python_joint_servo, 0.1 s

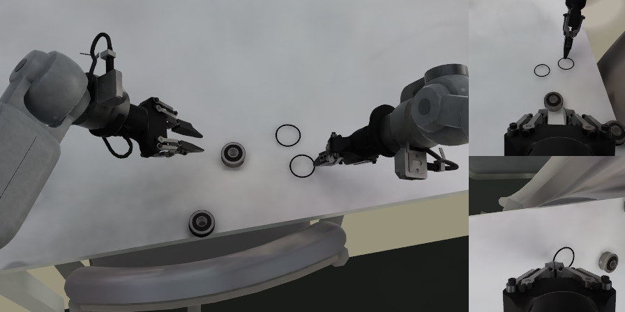R joints 28 44 -111 80 -36 24 2, 502 -198 18, 17 46 -87, 6 88 47, 1. L joints 6 -66 36 -56 -12 9 65, 548 -2 88, -6 -67 -74, -100 8 1, 25. Camera 118 17 1083, 37 -7 -93, -18 -98 0
right.servo_j([0.493, 0.762, -1.944, 1.388, -0.631, 0.427, 0.032])
right.gripper.move(0.001)
left.servo_j([0.105, -1.144, 0.620, -0.984, -0.215, 0.160, 1.137])
left.gripper.move(0.025)

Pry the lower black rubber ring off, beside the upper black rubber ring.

right.servo_j([0.483, 0.768, -1.946, 1.380, -0.632, 0.420, 0.030])
right.gripper.move(0.016)
left.servo_j([0.105, -1.142, 0.618, -0.988, -0.216, 0.158, 1.135])
